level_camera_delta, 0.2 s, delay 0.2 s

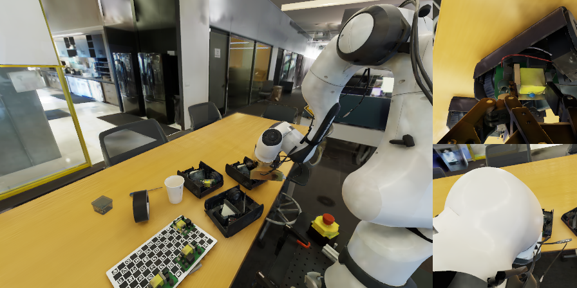R 238 514 773, 9 82 57, -99 2 12, 35. Camera 603, 2 42 91, 100 -4 0

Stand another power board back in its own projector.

R497520503500501502465
